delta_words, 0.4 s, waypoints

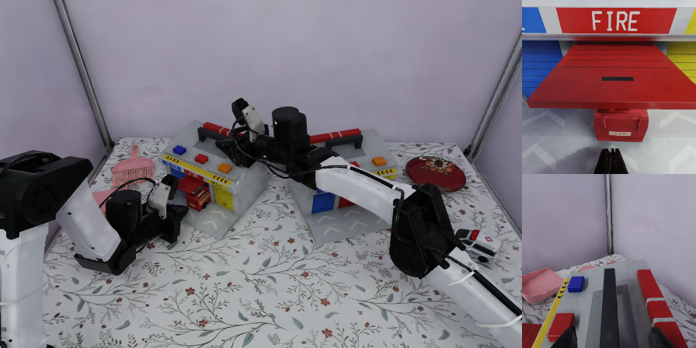R -86 483 713, -84 13 53, 54 0 84, 51. L -199 626 612, 49 35 80, 85 0 -52, 0. Camera 657, -1 64 77, 100 1 0

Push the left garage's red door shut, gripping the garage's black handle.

R close 1 L right 40 down 8 away 57 tipright 1
